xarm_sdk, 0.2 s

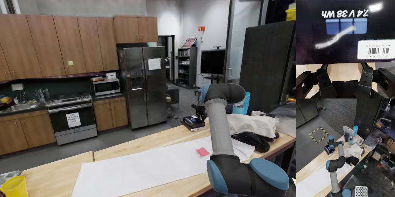R 777 237 42, -1 0 -100, 81 58 -1, 55. Camera -549 255 677, 89 34 -30, 34 -94 -6
arm.set_servo_cartesian([777.0, 236.8, 41.7, -179.7, -0.1, 125.5])
arm.set_gripper_position(548)

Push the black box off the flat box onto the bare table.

arm.set_servo_cartesian([775.2, 242.4, 41.9, -179.7, 0.0, 126.7])
arm.set_gripper_position(550)
